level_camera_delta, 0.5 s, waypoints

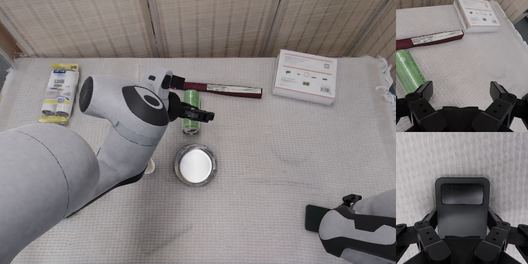R 402 850 78, 0 100 0, -22 0 -98, 73. L -6 679 358, 64 72 26, 72 -44 -55, 85. Camera 861, -1 92 40, 100 1 0

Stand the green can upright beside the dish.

R499502497500500500512 L500500500500500500500
